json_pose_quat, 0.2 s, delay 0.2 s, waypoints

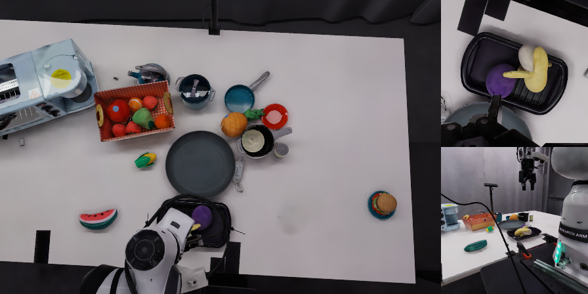R 335 -48 319, -7 -4 -100, -34 94 -2, 88. Camera 422 -162 1317, 19 1 -98, 7 -100 0
{"arm": {"position": [0.335, -0.048, 0.319], "rotation": [0.036, 0.172, -0.984, 0.016], "gripper": 0.088}}

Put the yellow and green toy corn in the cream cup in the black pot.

{"arm": {"position": [0.380, -0.010, 0.292], "rotation": [0.068, 0.319, -0.941, 0.086]}}
